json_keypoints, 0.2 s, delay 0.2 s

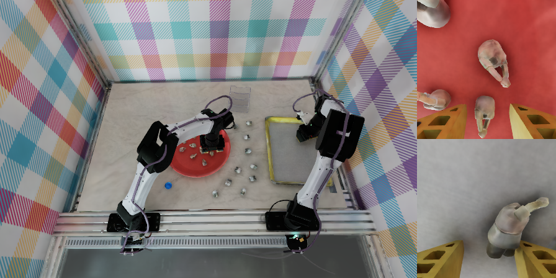R 370 -442 15, -1 4 -100, 31 -95 -4, 42. L 309 -3 27, 1 0 -100, 7 -100 0, 36. Camera -168 -3 946, 50 2 -86, -1 -100 -2
{"right": {"points": [370.4, -446.5, 135.3, 359.8, -412.5, 16.5, 379.3, -471.5, 14.2]}, "left": {"points": [308.0, -2.9, 146.5, 311.2, -31.4, 26.7, 307.0, 24.8, 26.4]}}

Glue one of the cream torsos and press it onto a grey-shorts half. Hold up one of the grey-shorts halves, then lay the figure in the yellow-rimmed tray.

{"right": {"points": [375.4, -447.6, 136.8, 367.5, -414.3, 17.5, 387.5, -474.5, 16.2]}, "left": {"points": [306.1, -0.6, 141.9, 307.8, -28.7, 21.9, 303.1, 27.8, 22.0]}}
